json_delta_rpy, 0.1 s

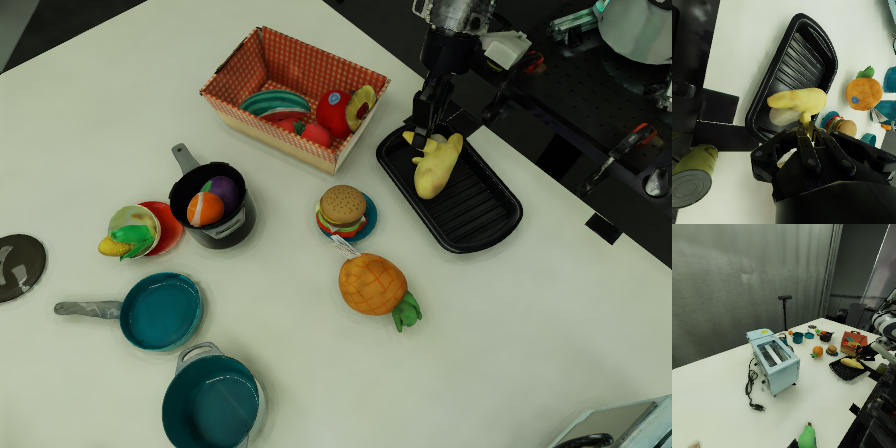R 389 -122 67, 45 25 -86, 83 23 51, 14. Camera 791 121 650, -30 -34 -89, -74 67 0

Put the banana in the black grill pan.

{"arm": {"rotation": {"roll": 0.2, "pitch": 0.2, "yaw": -0.2}, "grip": 0.00}}
